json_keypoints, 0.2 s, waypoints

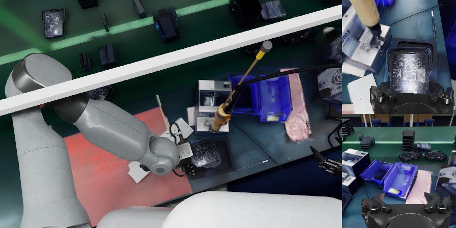R 300 -452 216, 76 30 -57, 37 -93 0, 89. L 258 -52 74, 16 -42 -89, -94 -34 -1, 84. Camera 112 30 1073, 29 1 -96, 5 -100 0
{"right": {"points": [208.1, -488.1, 284.7, 279.4, -400.8, 216.2, 320.1, -502.4, 216.5]}, "left": {"points": [238.2, -1.7, 181.2, 209.3, -70.0, 73.6, 306.7, -34.7, 74.9]}}

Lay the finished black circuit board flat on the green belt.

{"left": {"points": [227.1, 30.9, 199.6, 209.5, -40.2, 94.2, 293.0, -3.9, 95.1]}}
